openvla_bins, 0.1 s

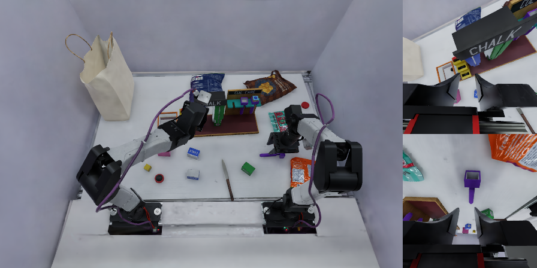R 310 63 989, -3 43 90, 5 90 -43, 39. L -31 -71 924, 15 -50 85, 94 33 2, 39. Camera 954, 0 -49 -87

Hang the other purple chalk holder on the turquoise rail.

128 128 129 127 129 128 121 128 128 128 128 128 128 123
